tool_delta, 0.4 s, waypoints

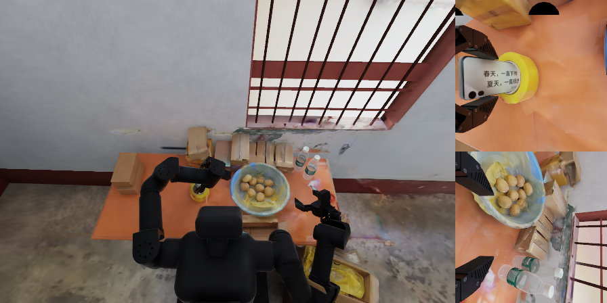R 396 1213 561, -34 58 74, 92 3 40, 108. L -174 1281 658, -46 89 5, -14 -1 -99, 73. Camera 1388, -1 82 57, 100 1 0

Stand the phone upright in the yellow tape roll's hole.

L501501501500500500466
